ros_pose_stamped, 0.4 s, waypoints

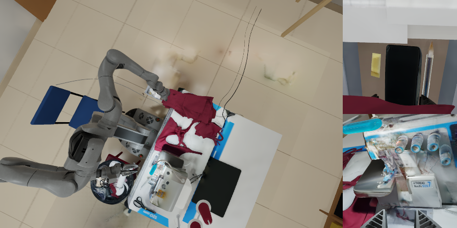R 206 -168 184, 80 32 -50, 23 -94 -24, 33. L 185 492 -58, 31 0 -95, -2 100 0, 49. Camera 310 282 1206, -3 6 -100, 91 42 0
right_pose: {position: {x: 0.2063, y: -0.1678, z: 0.1836}, orientation: {x: -0.866, y: -0.042, z: -0.471, w: 0.164}}
right_gripper: {position: 0.0334}
left_pose: {position: {x: 0.1847, y: 0.4922, z: -0.0580}, orientation: {x: -0.009, y: 0.987, z: 0.000, w: 0.158}}
left_gripper: {position: 0.0489}

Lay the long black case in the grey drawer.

right_pose: {position: {x: 0.2064, y: -0.1675, z: 0.1832}, orientation: {x: -0.866, y: -0.042, z: -0.471, w: 0.166}}
right_gripper: {position: 0.0337}
left_pose: {position: {x: 0.1799, y: 0.4929, z: -0.0489}, orientation: {x: -0.010, y: 0.988, z: 0.002, w: 0.153}}
left_gripper: {position: 0.0507}
